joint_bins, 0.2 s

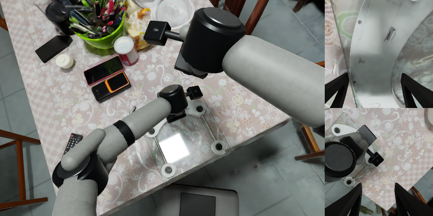R joints -90 8 -64 -76 34 70 -51, 499 81 345, 17 18 -97, 96 -25 12, 44. L joints -49 25 -64 -77 8 63 -45, 476 144 27, -1 0 -100, -89 -46 1, 66. Camera 240 70 809, 29 14 -95, 11 -99 -11

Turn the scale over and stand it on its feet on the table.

128 128 128 128 128 128 128 125 130 126 128 131 127 126 128 193
